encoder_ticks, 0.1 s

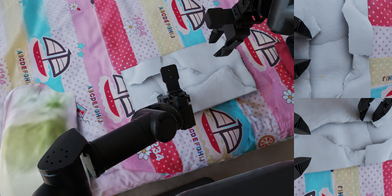R joints -78 -55 104 -80 -25 20 53, 490 -313 138, 2 26 -97, 99 -10 0, 45. L joints -48 4 -95 -72 105 4 63, 410 -119 36, 47 -9 -88, -9 -99 6, 40. Camera 160 54 929, 29 -10 -95, -34 -94 0
1159,1426,3227,1142,1761,2273,2651,45,1497,2092,964,1227,3241,2096,2768,40

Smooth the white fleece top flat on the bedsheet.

1159,1426,3227,1142,1761,2273,2651,46,1498,2092,964,1229,3241,2096,2767,0
